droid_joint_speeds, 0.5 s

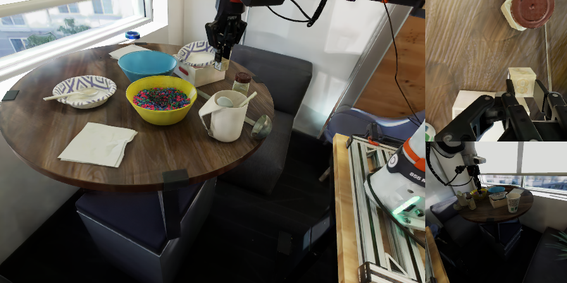R joints 28 1 -36 -123 2 127 14, 546 -69 125, 2 2 -100, 40 92 3, 30. Camera 352 534 364, 22 -71 -66, -92 -38 10

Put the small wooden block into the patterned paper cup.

[0.02, 0.00, -0.03, 0.00, 0.00, -0.01, 0.00, 0.99]
